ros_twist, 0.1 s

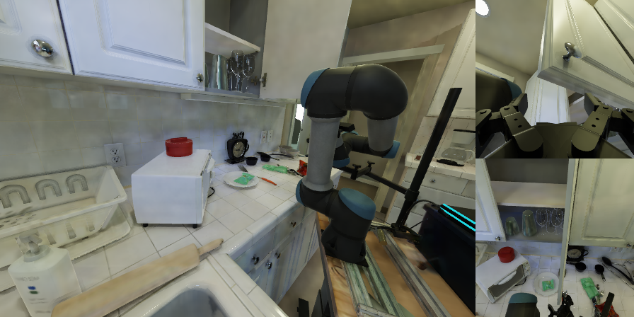R 174 -129 452, 50 25 83, 44 -90 0, 74. Camera 252 633 429, 30 -90 -31, -94 -33 6

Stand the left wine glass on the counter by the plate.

twist: {linear: {x: 0.210, y: 0.023, z: 0.104}, angular: {x: 0.02, y: 0.35, z: -0.74}}
gripper: {position: 0.085}
